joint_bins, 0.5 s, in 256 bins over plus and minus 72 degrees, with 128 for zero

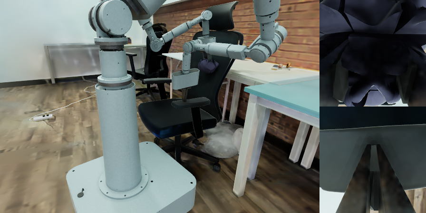R joints -10 95 1 -85 25 81 13, 232 52 683, 16 18 -97, 97 -24 11, 0. L joints -160 -103 124 -92 0 109 -23, 550 172 844, 17 -5 -98, -23 -97 1, 37. Camera -488 -717 1066, 53 76 -38, 82 -58 0

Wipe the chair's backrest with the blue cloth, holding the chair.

128 128 128 128 128 128 128 0 128 130 125 128 126 127 130 0
